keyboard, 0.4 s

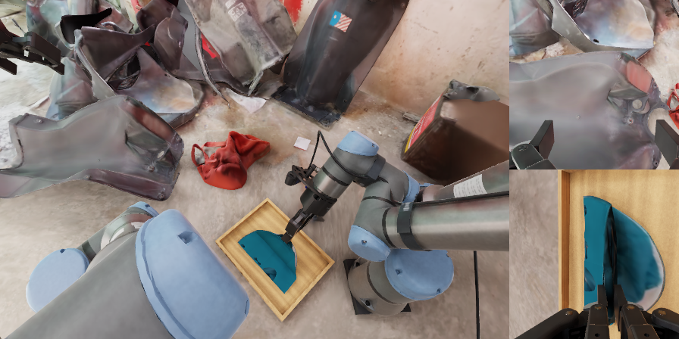R 104 671 230, -46 78 -42, 54 62 57, 9. L -427 330 455, -2 89 46, 100 0 3, 87. Camera 755, 2 83 55, 100 -2 0

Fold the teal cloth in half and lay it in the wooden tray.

R> d2 f2 w3 j1 x9
